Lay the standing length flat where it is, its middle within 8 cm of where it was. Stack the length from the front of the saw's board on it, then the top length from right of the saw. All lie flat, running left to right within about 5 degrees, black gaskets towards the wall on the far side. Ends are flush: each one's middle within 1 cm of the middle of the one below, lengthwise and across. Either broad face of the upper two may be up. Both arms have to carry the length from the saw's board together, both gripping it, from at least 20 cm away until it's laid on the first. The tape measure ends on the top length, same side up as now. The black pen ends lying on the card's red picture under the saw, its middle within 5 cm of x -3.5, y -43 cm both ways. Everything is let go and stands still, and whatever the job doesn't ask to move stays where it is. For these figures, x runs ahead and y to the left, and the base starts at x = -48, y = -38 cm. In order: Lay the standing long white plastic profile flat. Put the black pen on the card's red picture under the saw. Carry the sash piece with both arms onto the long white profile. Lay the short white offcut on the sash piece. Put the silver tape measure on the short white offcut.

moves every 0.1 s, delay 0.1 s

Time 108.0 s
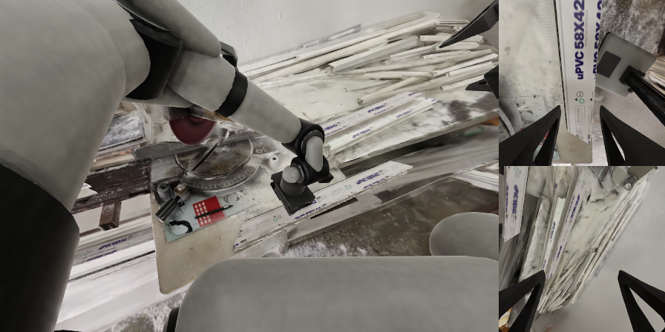C546 R593528341480566572434436540089e621556245 L526612323499600506539506408049e472509303

R515505529496503511500e502495517
R513506530496503511500e502494517
R511509531495503511500e501494518
R509512530495504510500e501493518
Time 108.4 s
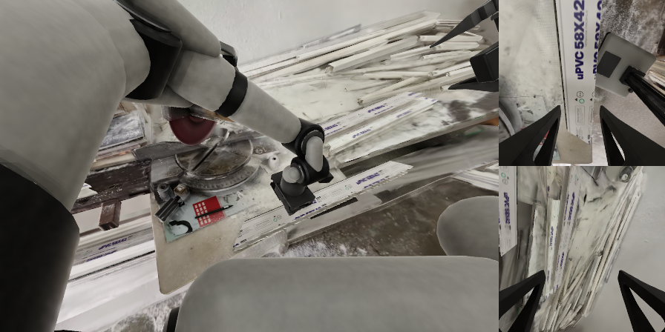C546 R599534355471569566448430549089e622554253 L526612323499600506539506408049e472509303

R507514530494504509500e500493517
R505517529493503508500e500491518
R503520528493503507500e499490517
R501521526493503506500e499490516
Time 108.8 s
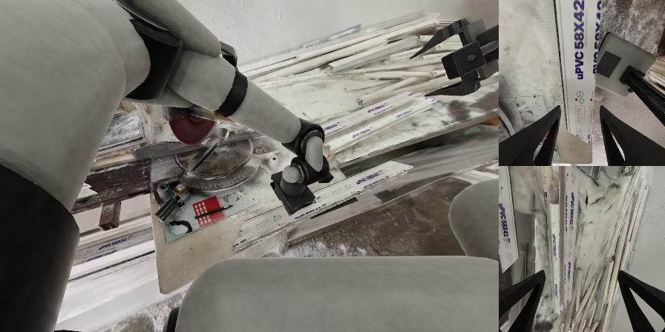C546 R600542365466572560457431558089e622551259 L526612323499600506539506408049e472509303

R499524524492503505500e498490516
R498527521492503503500e498489515
R497527518492503502500e497488514
R496529515491503501500e497488513
